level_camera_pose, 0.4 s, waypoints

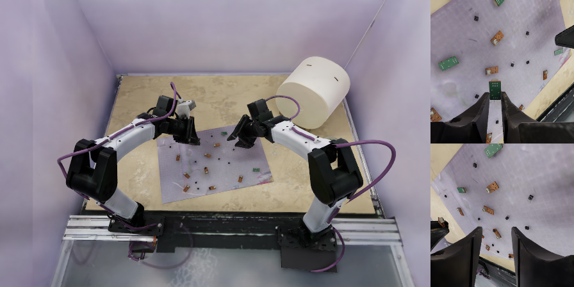R 50 825 471, -45 81 38, 75 58 -33, 36. L -101 815 464, 61 74 27, 78 -51 -36, 13. Camera 915, -3 87 48, 100 3 0
R513706368455581538575558467036 L475704366561574527578449464013

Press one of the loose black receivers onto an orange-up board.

R514713369491595529583523449036 L469716366530590531590484460000
